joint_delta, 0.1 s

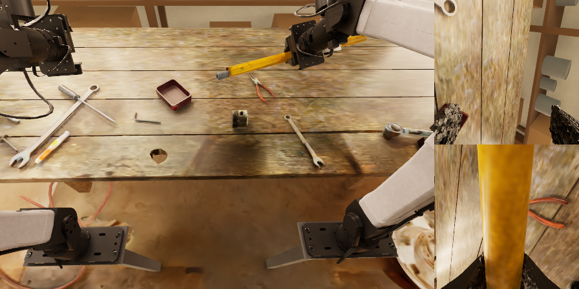R joints 11 98 80 -35 -4 82, 445 -214 177, 59 17 -79, -74 -28 -61, 25. L joints 0 74 61 -23 -7 -93, 396 327 240, 81 10 -58, 58 5 81, 69. Camera -81 1 561, 53 -2 -85, -2 -100 1

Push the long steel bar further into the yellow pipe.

R434570590374397342475 L571475486517582560501
